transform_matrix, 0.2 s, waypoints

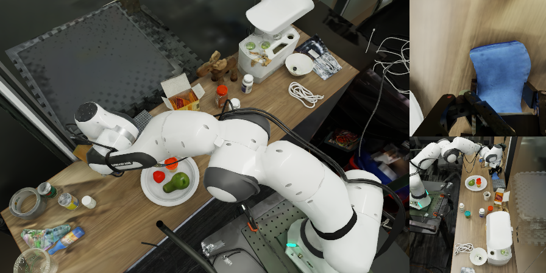R 603 450 15, 0 0 -100, 90 44 0, 56. Camera 55 379 1046, 40 -23 -89, -50 -87 -1
matrix: -0.440 0.898 -0.002 0.603 0.898 0.440 -0.003 0.450 -0.002 -0.003 -1.000 0.015; gripper: 0.056

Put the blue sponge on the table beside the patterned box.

matrix: -0.442 0.897 -0.007 0.601 0.897 0.442 -0.006 0.448 -0.003 -0.009 -1.000 0.017; gripper: 0.017
